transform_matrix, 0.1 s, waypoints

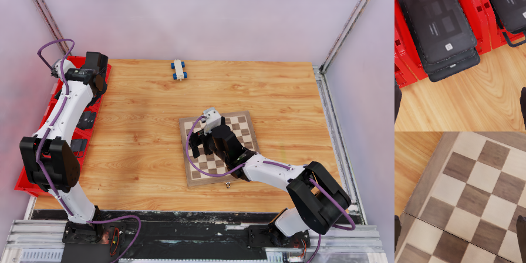R 317 -45 104, 74 51 -45, 55 -84 -4, 92. L 404 364 198, 36 65 -67, 90 -44 5, 91. Camera -157 -26 992, 49 0 -87, 2 -100 1
right matrix: 0.394 0.548 0.738 0.317 0.214 -0.835 0.506 -0.045 0.894 -0.042 -0.447 0.104; gripper: 0.092
left matrix: 0.263 0.897 0.356 0.404 0.619 -0.440 0.651 0.364 0.740 0.050 -0.671 0.198; gripper: 0.091

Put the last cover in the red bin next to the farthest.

right matrix: 0.393 0.543 0.742 0.317 0.214 -0.839 0.500 -0.045 0.894 -0.038 -0.446 0.104
left matrix: 0.305 0.885 0.351 0.400 0.573 -0.465 0.675 0.366 0.760 -0.005 -0.649 0.192; gripper: 0.092
